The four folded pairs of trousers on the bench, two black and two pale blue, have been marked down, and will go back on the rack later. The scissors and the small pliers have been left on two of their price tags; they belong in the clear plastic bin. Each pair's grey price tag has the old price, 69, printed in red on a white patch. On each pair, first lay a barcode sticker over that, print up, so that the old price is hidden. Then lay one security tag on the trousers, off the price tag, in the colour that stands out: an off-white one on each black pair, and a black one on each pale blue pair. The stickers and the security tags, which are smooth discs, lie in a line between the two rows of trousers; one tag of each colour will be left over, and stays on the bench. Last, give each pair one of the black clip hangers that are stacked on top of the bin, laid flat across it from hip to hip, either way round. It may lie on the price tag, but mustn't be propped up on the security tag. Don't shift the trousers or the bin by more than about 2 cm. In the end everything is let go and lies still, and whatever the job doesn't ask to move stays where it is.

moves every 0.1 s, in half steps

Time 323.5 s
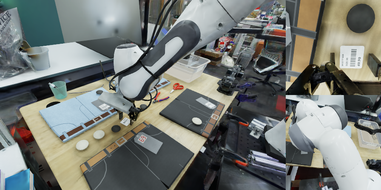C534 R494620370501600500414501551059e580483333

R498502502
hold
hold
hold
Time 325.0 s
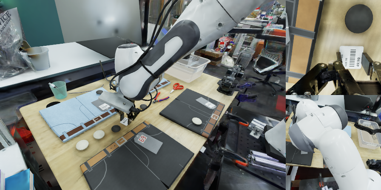C534 R493620371500600499414500551039e580483333

R504498499500500498462
R504498499500500498462
R504498499500500498462
R504498499
R504498499
R504496499
R502496498
R505472497
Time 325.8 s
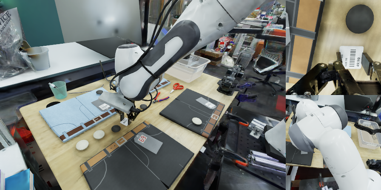C534 R494620370500600499414500551039e581483333

R507446497
R515424489
R524412483
R540416470
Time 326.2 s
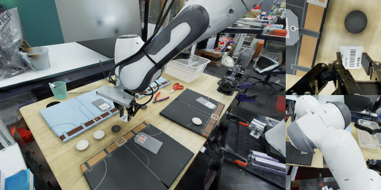C534 R494611368499600499413500550039e584477331

R552426460
R557444456503504497490
R557460457503506497490
R551470464503506497490
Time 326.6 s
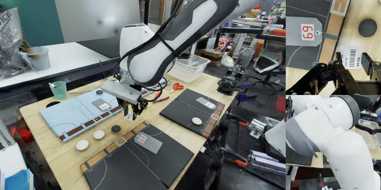C534 R499603361499600498413501550039e590469328

R537480482504506499490
R529484490504506499490
R522486495506506499490
R517486498506506501490
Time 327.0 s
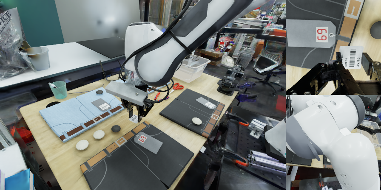C534 R505601356501600497414503550039e594465327

R513486497508504502490
R511486496508504502490
R511486496506504501490
R509486498506504501490
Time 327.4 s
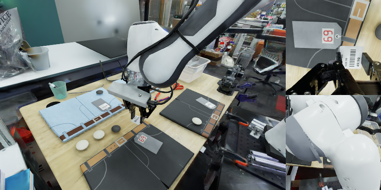C534 R507600354501600497414503550039e596463326

R506486501506504501490
R503488507505504503490
R500490510505504503490
R497492512508504502490
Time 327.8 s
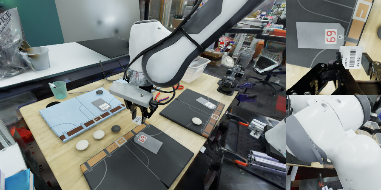C534 R508600353501600497414503551039e597462326

R495494511508504502490
R495494511506504501490
R495494511506504501490
R496494509506504501490
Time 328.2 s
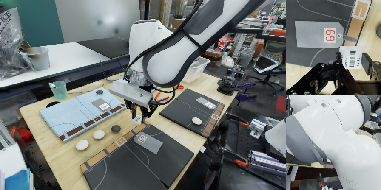C534 R508599354501600498414502551039e597462326

R496496507
hold
hold
hold
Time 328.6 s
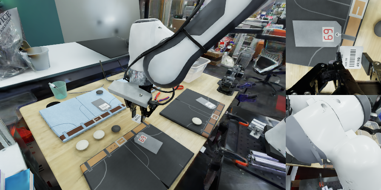C534 R508599354501600500415501552039e598462326

hold
R513516478
R524530458
R529544445
R527550443
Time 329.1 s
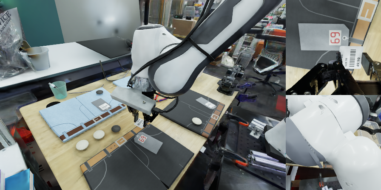C534 R511602350501600501415500552039e598462324

R521548451
R511538468
R502538482
R496538489
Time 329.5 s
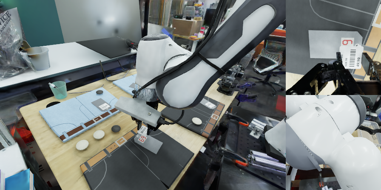C534 R514607345501600502414500551039e598463322

R494540490
R494540492
R492540492
R492538492
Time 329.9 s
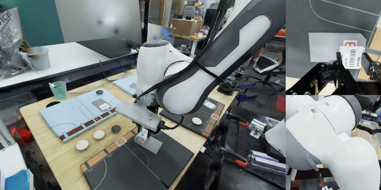C534 R515610345501600502415500552039e596464321

R491536494
R489534493493500503490
R489528495493500503490
R488524497494498501490
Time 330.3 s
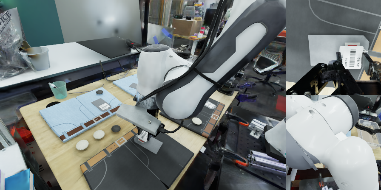C534 R515612344501600502415500553039e595465321

R488520497494498501490
R489518495494498501490
R487516495494498501490
R487516495494498501490
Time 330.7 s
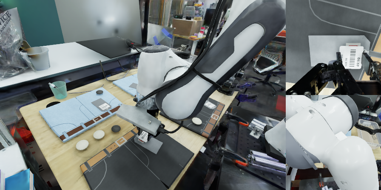C534 R515613344501600501415500553039e595466321

R486514497
R490512500
R492508500
R496502499
